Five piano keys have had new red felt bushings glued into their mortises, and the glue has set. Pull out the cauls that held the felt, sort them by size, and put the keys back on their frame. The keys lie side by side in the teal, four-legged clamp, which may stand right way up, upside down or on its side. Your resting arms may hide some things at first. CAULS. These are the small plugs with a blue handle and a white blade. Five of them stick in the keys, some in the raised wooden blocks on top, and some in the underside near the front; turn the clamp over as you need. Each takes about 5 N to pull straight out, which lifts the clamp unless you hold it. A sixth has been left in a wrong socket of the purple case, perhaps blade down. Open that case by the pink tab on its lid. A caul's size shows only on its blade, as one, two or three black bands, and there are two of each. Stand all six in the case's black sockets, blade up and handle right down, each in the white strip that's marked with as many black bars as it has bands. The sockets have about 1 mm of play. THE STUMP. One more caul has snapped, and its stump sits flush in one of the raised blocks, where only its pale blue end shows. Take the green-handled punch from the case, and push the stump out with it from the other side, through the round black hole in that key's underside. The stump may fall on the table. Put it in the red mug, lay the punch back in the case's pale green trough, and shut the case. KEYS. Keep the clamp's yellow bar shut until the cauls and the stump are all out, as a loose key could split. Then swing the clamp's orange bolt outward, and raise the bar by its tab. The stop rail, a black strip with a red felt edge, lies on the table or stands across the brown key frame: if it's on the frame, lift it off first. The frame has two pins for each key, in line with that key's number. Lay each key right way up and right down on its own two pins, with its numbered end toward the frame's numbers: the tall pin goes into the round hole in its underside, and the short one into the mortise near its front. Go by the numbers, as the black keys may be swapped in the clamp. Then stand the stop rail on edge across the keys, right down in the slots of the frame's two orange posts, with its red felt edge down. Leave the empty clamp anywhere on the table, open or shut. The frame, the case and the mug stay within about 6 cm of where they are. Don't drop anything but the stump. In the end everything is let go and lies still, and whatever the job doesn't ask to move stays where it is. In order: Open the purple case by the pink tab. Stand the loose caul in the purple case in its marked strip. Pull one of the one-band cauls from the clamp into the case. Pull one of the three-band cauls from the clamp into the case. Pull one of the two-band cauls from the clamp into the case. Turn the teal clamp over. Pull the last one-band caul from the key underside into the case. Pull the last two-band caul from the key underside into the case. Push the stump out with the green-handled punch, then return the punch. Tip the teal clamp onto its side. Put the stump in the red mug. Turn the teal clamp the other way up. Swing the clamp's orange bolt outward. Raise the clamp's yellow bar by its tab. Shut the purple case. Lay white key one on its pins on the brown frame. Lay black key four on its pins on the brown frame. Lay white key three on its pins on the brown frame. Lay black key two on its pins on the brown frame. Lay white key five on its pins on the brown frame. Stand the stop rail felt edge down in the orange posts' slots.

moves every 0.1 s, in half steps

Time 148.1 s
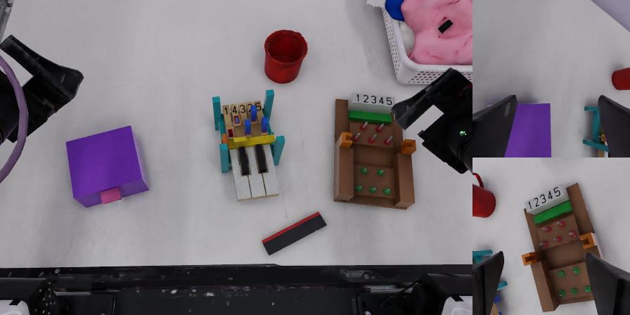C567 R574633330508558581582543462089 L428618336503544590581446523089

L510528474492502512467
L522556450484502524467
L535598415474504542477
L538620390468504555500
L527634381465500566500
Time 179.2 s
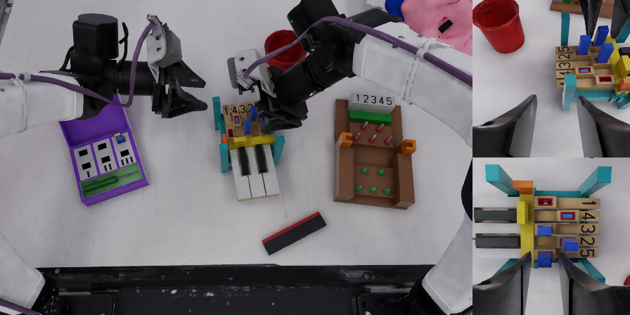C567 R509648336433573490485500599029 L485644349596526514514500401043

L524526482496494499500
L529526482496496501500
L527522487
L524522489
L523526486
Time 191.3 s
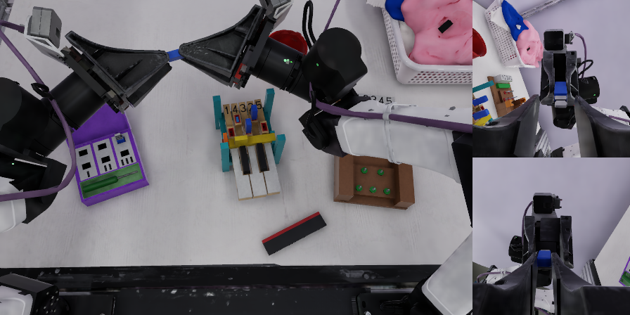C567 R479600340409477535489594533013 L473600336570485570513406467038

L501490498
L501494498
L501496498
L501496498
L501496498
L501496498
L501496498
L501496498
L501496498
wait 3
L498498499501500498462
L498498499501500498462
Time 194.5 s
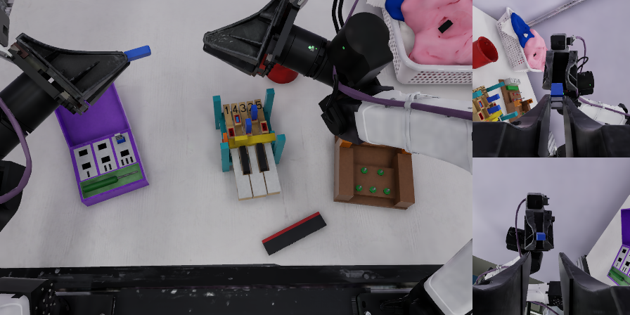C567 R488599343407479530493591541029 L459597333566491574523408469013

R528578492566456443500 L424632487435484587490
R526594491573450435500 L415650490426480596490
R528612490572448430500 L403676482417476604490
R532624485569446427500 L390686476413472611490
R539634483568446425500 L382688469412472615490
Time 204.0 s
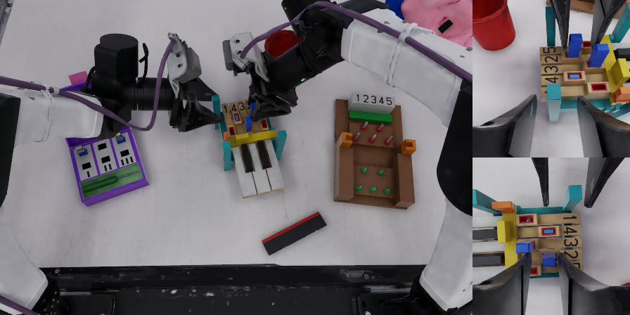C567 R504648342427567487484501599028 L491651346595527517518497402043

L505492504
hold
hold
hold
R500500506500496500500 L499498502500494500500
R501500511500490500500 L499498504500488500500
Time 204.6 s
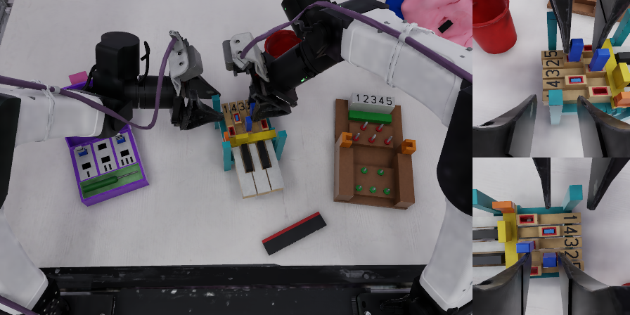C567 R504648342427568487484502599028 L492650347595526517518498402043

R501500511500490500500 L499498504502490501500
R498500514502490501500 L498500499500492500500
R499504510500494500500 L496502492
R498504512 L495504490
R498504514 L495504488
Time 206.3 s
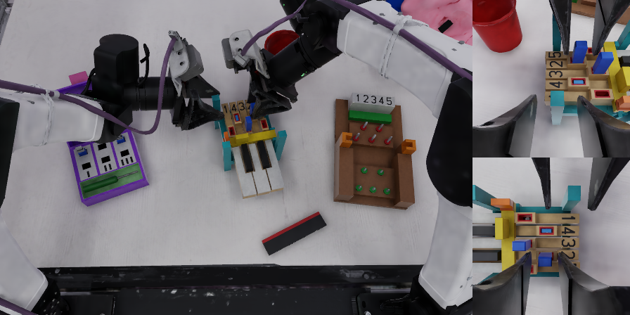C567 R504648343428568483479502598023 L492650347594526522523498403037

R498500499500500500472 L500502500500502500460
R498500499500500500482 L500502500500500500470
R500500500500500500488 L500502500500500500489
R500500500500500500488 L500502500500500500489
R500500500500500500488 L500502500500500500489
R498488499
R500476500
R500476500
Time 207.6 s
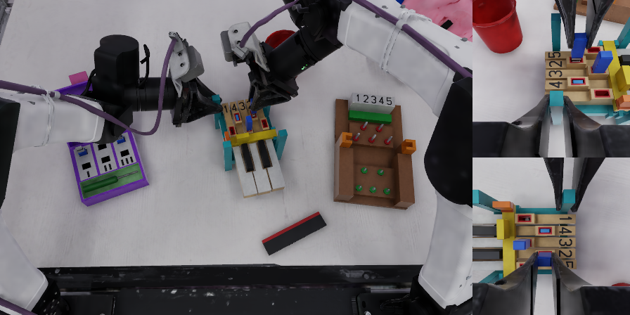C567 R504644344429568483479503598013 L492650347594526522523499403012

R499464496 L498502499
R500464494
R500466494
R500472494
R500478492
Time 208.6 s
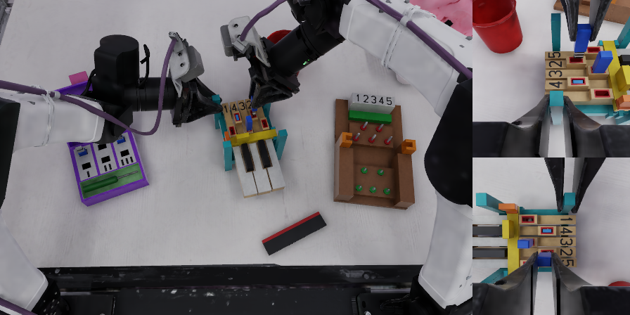C567 R504642343429568482479504598013 L492650347594526522523499403012

R499480497
R498482499
R500490500
hold
R500506500
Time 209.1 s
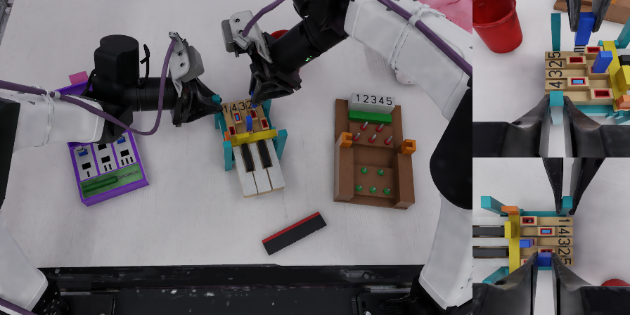C567 R504639343428567484479501598013 L492650347594526522523499403012

R500506500
R500506500
R500506500
R500506500
R500506500
R500506500
R500506500
R500506500
R502506501 L500502500497500501533
R502506501 L500502500497500501533
R500506500 L500500500498500499529
R500506500 L501494509
R500506500 L503490511507500498500
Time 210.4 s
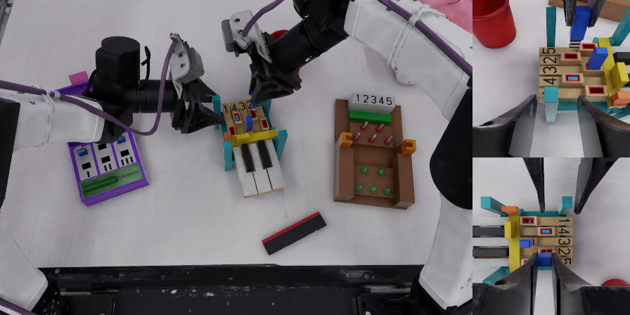C567 R504639343428567484479502598013 L492651346594528520522495403044

R502506501 L503490511509500499500
R500506500 L503492511509500499500
R500482500 L470472509509500499500
R500458500 L438452510506500500500
R511428499497502501490 L414428507509498486500
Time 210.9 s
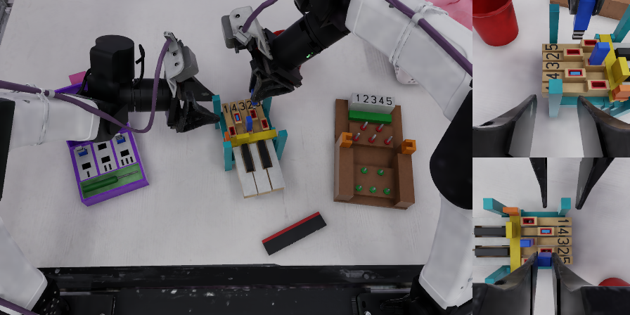C567 R504635344428567484479501598013 L488650347594527521523495403044

R521412498 L405402502511498472500
R510418488471516518490 L421376484495492450494
R493424481449528534490 L437372459470486436494
R474438477430540549490 L459368450445478428495
R455440477423544560490 L472352449433470425500
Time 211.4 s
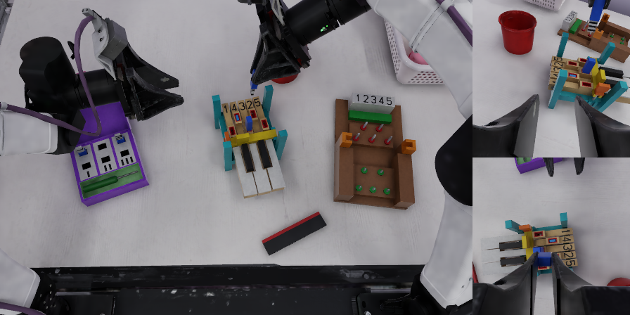C567 R503623343417553483492519598013 L473634346595504530530474408038

R441434480423548566490 L476338450426464422500
R436408490431550573490 L472336456418458420500
R434386504439552575490 L465342464414454419500
R430376510439554582490 L462360474408450419500
R427378505430560585490 L463392484412454426500
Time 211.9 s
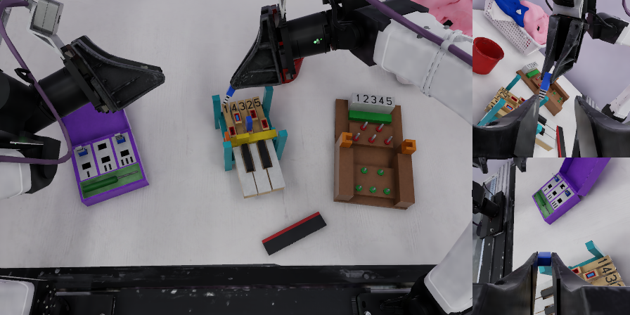C567 R496620341404526492507553584013 L471608336586484548525432432038

R423376497419566592490 L467422492416458434500
R418366487410572602490 L475470507433470454500
R413350483405580609490 L484512516448478471500
R421338484409582612490 L487534521462484486500
R435330488415582612490 L491534516473488492500
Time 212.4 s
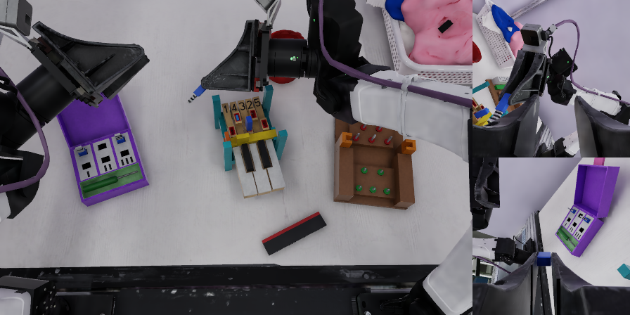C567 R483619339401506515513584553013 L466595334573481566512409460038

R461336496437568600490 L495528511483490495500
R491348508464554583490 L496522507489492496500
R519368527489540562490 L496516505492494498500
R532398531502530540490 L497508501
R528424519508522528490
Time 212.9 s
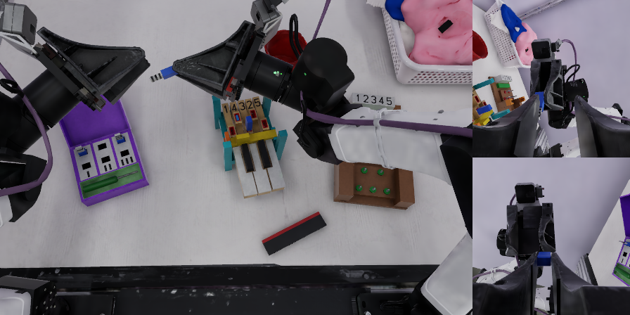C567 R477606338409483537494596529013 L466598336570484570512406467038

R524442512509518519490
R522450509510516516490 L501496496
R518456508511514512490 L501494496
R515468507510510509490 L501494496
R508486507505506504490 L501494496
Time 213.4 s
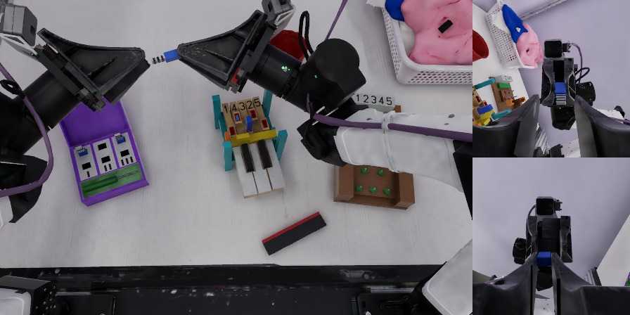C567 R479598339413474542488594533013 L466599336570484570512406467038

R503502505 L501494496
R501510504 L501494498
R499510502 L501496498
R499510502
R498508499
R498508499
R496508499
R496508499
R496508499
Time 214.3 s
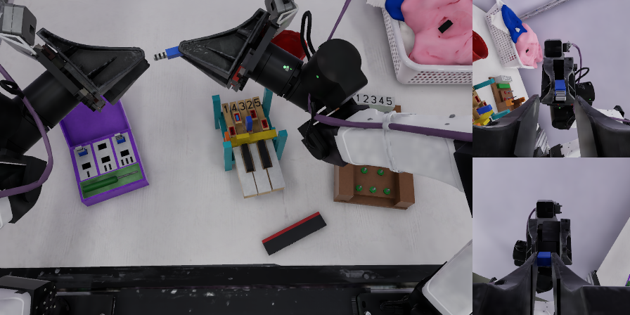C567 R480598340414474543488593534013 L466598336570484570512406467038

R498506499
R499504497
hold
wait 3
L511502497
L521504494
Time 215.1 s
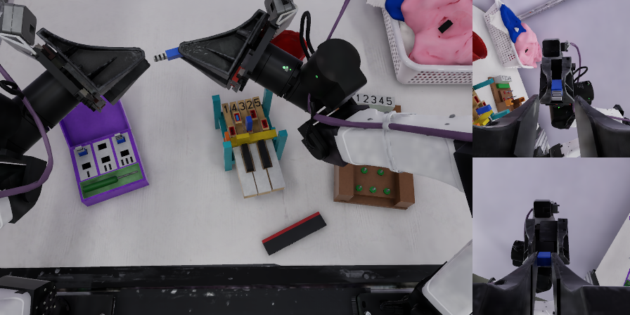C567 R480599340413475543489594533013 L466598335571484569511407466038

L521506492
L513506498
L501506503498492499500
L497506503498492499500
L497508501498494499500
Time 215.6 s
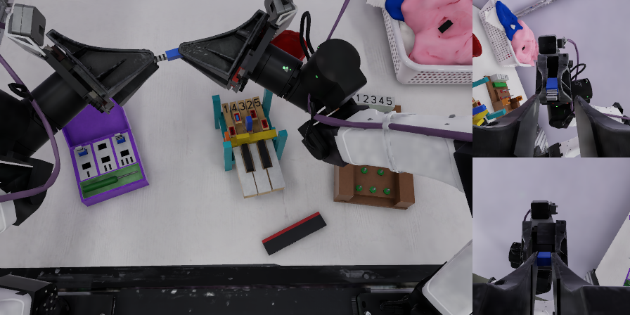C567 R480599340413475543489594533013 L469597334571483568511407465038

L505510504
L510512507
L517510507
L513510510
L513510512
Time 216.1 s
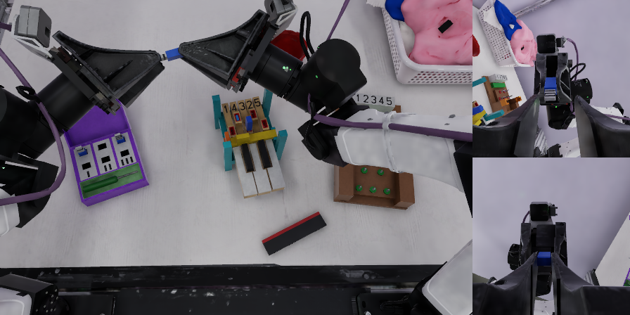C567 R480599340413475543489594533013 L471597334571482568510407465038

L514510517
L516506516
L512504514
L507498513
L500494513
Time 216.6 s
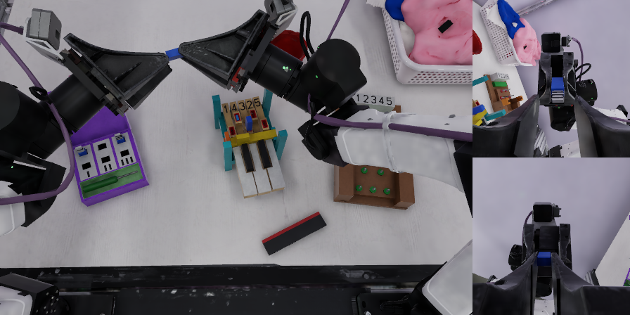C567 R480599340413475543489594533013 L473599335571484569511406467038

L501494511
L501494511
L501492509
L502488507
L501486503
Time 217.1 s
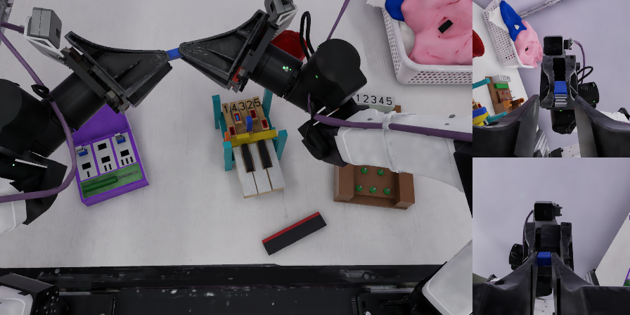C567 R480599340413475543489594533013 L473600336570485570512406468038

L502490501
L500498500
hold
hold
L500500500500500500462
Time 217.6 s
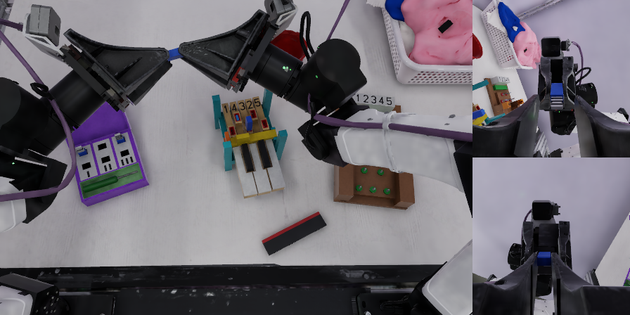C567 R480599340413475543489594533013 L473599336570484570512406467038

L500500500500500500462
L500500500500500500476
L500500500500500500488
L500500500500500500488
L500500500500500500488
R500500500502500501527
R500500500502500501527
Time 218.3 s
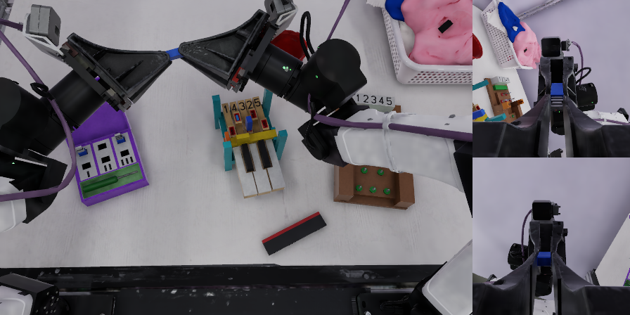C567 R480599340413475543489594533026 L473599336570484570512406467013

R500500500502500501525
hold
hold
hold
R499504502
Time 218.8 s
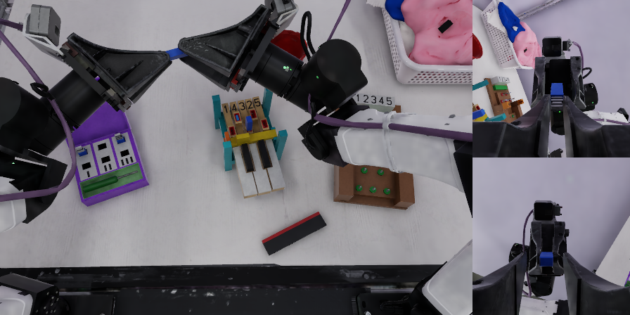C567 R480599339413474543489593534039 L473599336570484570512406467013

R513504506 L485500495
R526504512 L469500490
R539504516 L445500481
R547500519 L427500471
R538510506516488488489 L434530469483498522490
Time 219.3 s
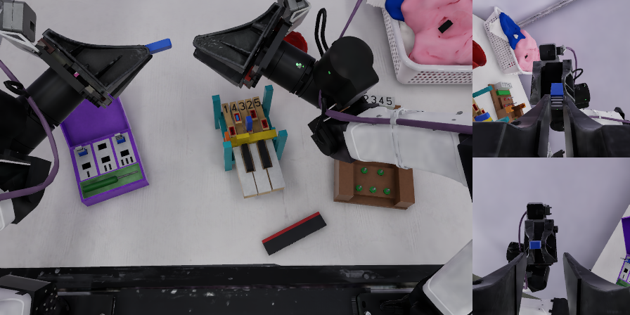C567 R485601343413475543491593534038 L465595336567481572514408463013

R530522492533474475489 L453568471464494543490
R524538482555460458491 L463606476445490569490
R519550481569452446500 L461626484434484584490
R516562482577446440500 L449650488424476596490
R515578479577444434500 L440674485415470605490
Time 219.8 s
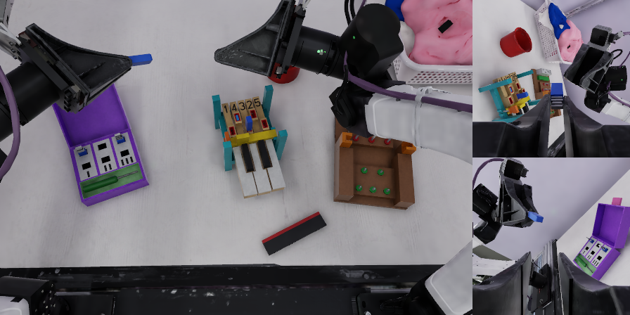C567 R491605341402487517502576565029 L459602335560518578548414483013

R519592479574442431500 L432684475413468611490
R524598476572442430500 L429684465412470615490
R532600472573442428500 L419678458416468614490
R541604469578438424500 L409662455421466613490
R549616465584434417500 L411642456432468603490
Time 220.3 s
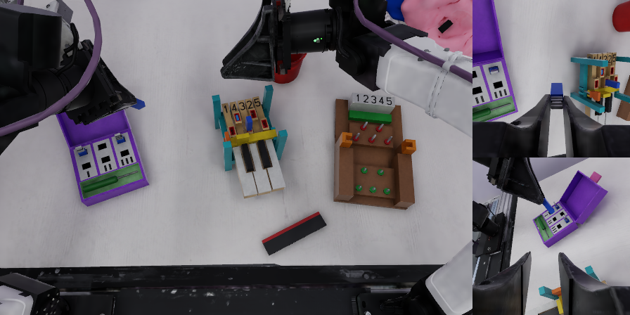C567 R493613342401514497503542591029 L454628335519576562589460523013

R557630459589428408500 L413626458442470593490
R559646451583430409500 L422612461460476567490
R561652446576432411500 L437596468473482546490
R553648439557440426500 L453582475488486526490
R543638442534452444500 L466586475491488516490
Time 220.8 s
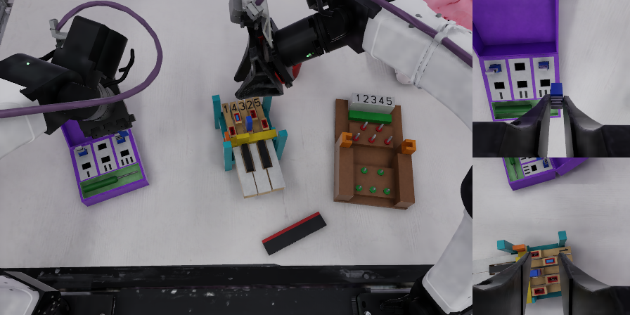C567 R498630341414551489489503599029 L445645333487587547594495534013

R533600456514468462500 L476572476491492510490
R524564470501482477500 L481548479491492508490
R514540475492490485500 L484528483494492505490
R508530473488494490500 L483522480494492505490
R506526473486496491500 L482524476492492506490
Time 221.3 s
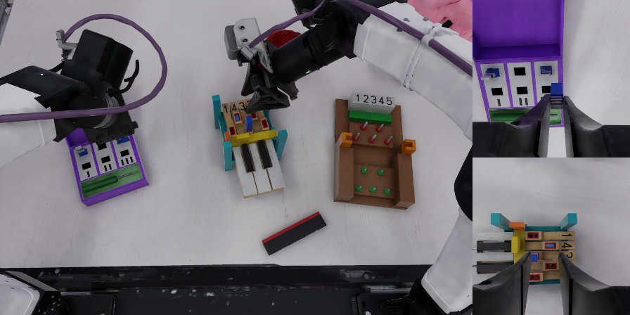C567 R501637340421560487480495598029 L445650333486587547594497535013

R505526472484498491500 L481526473492492506490
R504524474483498493500 L483524474492494506490
R503518478487498494500 L488516479492496504490
R500510485490498497500 L493506489
R500500492 L495500494
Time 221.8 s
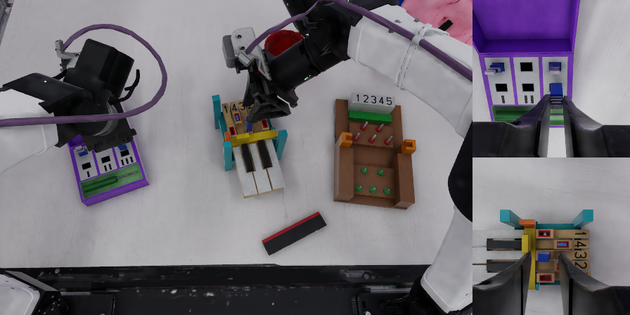C567 R501640336423562482479503598029 L443653331482588544593500538013

R499496497 L497500495
R497494501 L497500497
R497494503
R496494505
R497494503
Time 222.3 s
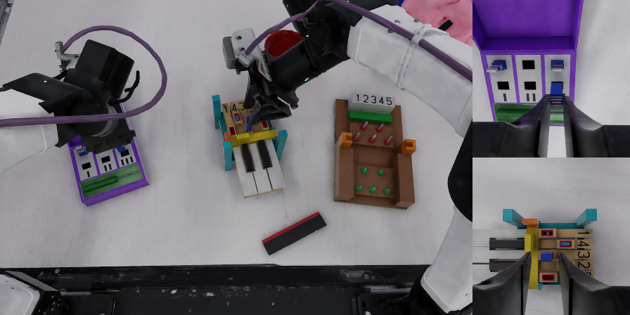C567 R502641336424562481479504598029 L443653330482588543593500538013

R497494503
R497494503
R497494503
R497494503
R497494503
R497494503
R497506503 L502500501498502499490
R497516503503500503500 L502504501494502498490
R497524503 L502506501493502496490
R498528499503500503500 L504506501493502496490
R499532496 L503502503495502496490
R499530496 L505498506
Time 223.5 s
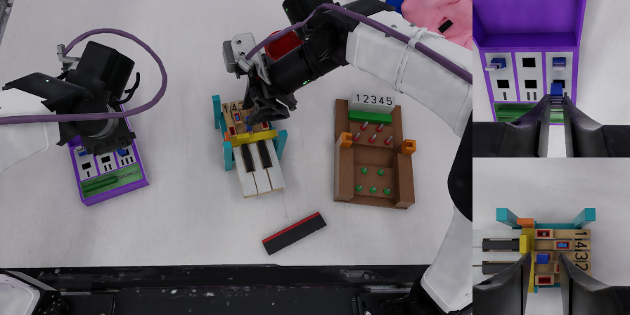C567 R501643337423561483479501598029 L443655329482590541593501537013

R499530496 L505496506
R499530496 L504494508
R502530494 L504494508
R502524494 L504494508
R502520492 L503496505
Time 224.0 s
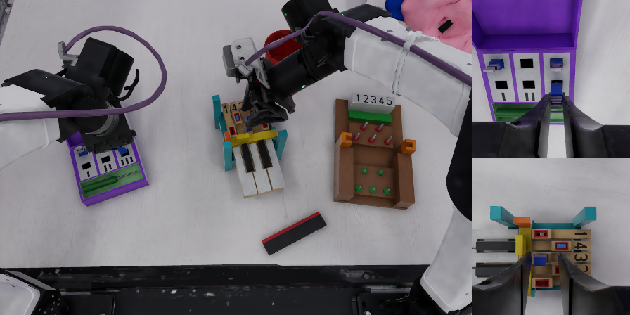C567 R501645337423561483479500598029 L443654330484590540593500537013

R502516492
R503516490
R503516490
R503516490
R502514492
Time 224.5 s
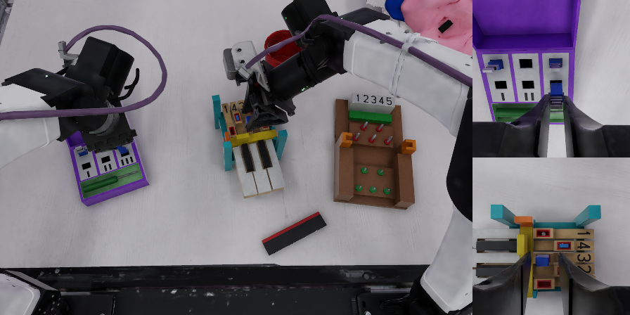C567 R501647337423561483479500598029 L443654330484590540593500536013

R501506496
hold
hold
hold
L500508500
L500514500497500501490
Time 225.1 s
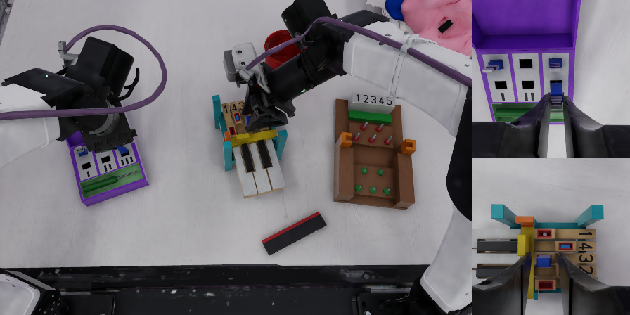C567 R501647336423561483479501598029 L443654330484590540593500537013

L499520502495500503490
L499524502
L499522502500500500490
L499520502507500498490
L498520499509500497490
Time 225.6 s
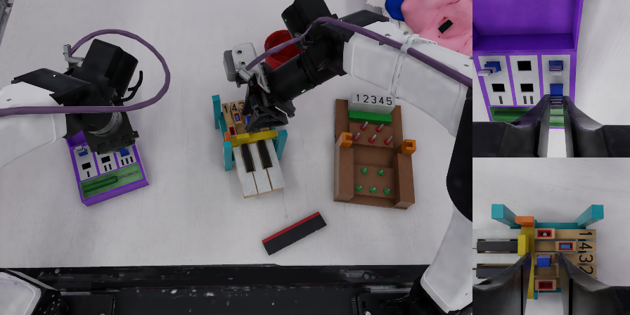C567 R501647336423561483478501598029 L443657330483591538593502536013

L499526497507500498490
L498524499507500498490
L498522499506500500490
L498518499
L498516499
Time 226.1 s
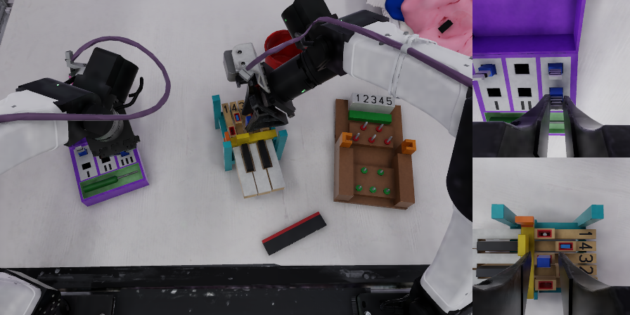C567 R501647336423561483478501598029 L443660330484591539593501536013

L498512499
L498512499
L498512499
L498512499
L498508499
hold
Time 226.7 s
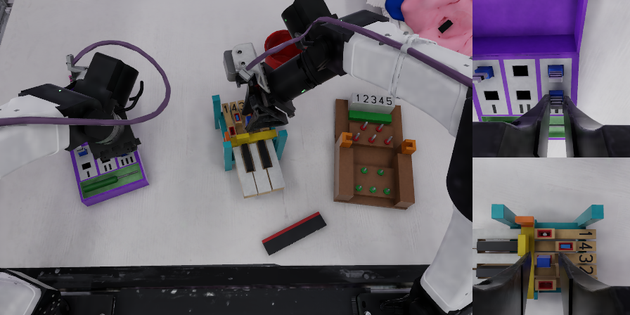C567 R501647336423561483478501598029 L443662330484590540593500536013

hold
hold
hold
hold
hold
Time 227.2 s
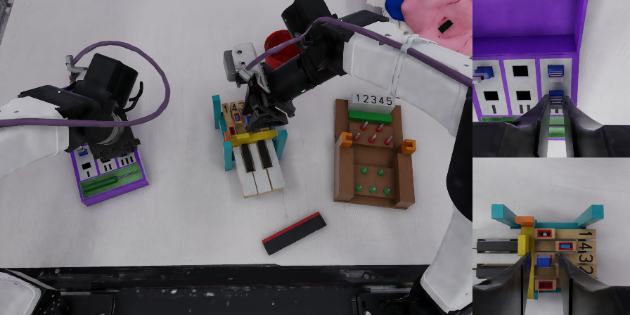C567 R501647336423561483478501598029 L443662329484590540593500536013

hold
L497498501500498500515
L497498501500498500515
L497498501500498500514
hold
L504500495
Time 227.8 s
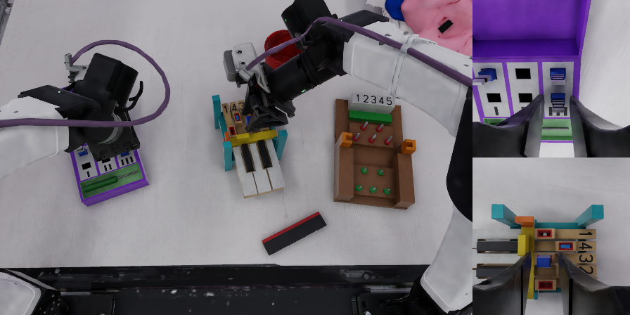C567 R501647336423561483478501598029 L443661330483589542593501537027

L504500495
L504500495
L504478495
L504456495
L518426503506516494517
L533400516516530490517
L558394531531558482512
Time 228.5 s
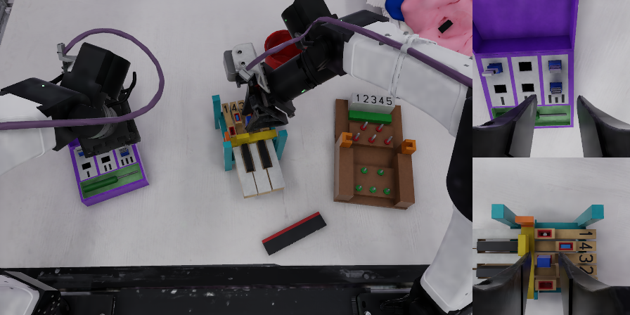C567 R501647336423561483478501598029 L444652330488588546595497532043

L577398536540582479500
L595428544547600477500
L607456548554610475500
L609486547554616475500
L613494548558618474500
